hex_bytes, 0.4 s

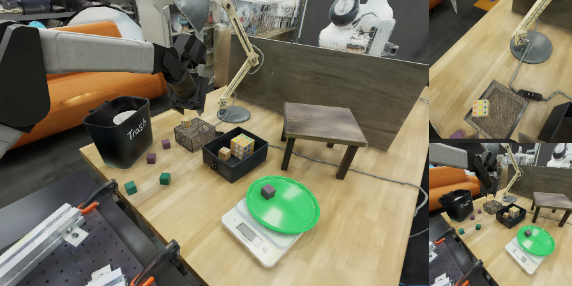R -74 329 608, 12 68 72, 98 3 -19, 53. Camera 473, 0 59 81, 100 0 0

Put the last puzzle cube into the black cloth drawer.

7ED76987889F7B57894B3
